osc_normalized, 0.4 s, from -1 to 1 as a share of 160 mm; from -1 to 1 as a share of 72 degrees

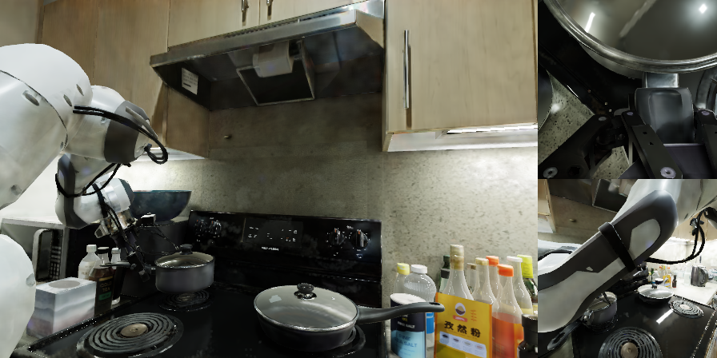R 623 383 94, 31 -33 -89, -72 -69 1, 39. Camera -24 -300 351, 92 38 7, 38 -93 2

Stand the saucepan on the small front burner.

[-0.002, 0.003, 0.000, 0.000, 0.000, 0.000, 0.99]
